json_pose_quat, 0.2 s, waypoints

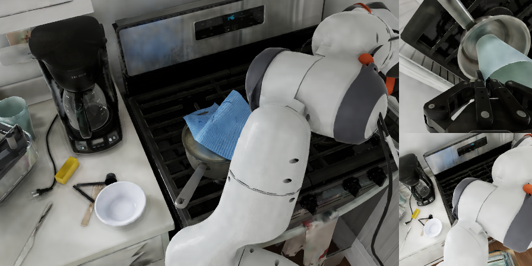R 476 -558 171, 32 -5 -95, 53 84 14, 5. Camera -243 115 969, 64 -14 -76, -22 -98 -1
{"arm": {"position": [0.476, -0.558, 0.171], "rotation": [0.160, 0.286, 0.944, 0.024], "gripper": 0.005}}

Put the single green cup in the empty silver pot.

{"arm": {"position": [0.475, -0.559, 0.158], "rotation": [0.167, 0.284, 0.944, 0.017], "gripper": 0.000}}
